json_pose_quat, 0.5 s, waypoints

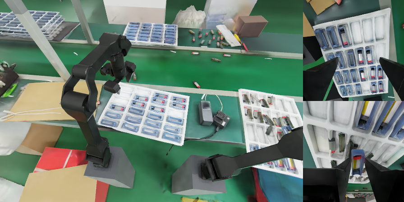R 163 -624 87, 36 7 -93, -12 99 3, 22. L 320 190 164, -1 0 -100, 94 -34 -2, 84. Camera -121 5 700, 57 6 -82, 10 -99 0
{"right": {"position": [0.163, -0.624, 0.087], "rotation": [0.187, -0.054, 0.980, 0.027], "gripper": 0.022}, "left": {"position": [0.320, 0.190, 0.164], "rotation": [0.006, -0.818, -0.575, 0.005], "gripper": 0.084}}

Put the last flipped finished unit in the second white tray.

{"right": {"position": [0.048, -0.658, 0.067], "rotation": [0.189, 0.070, 0.979, 0.003], "gripper": 0.012}, "left": {"rotation": [0.005, -0.814, -0.580, 0.006], "gripper": 0.086}}
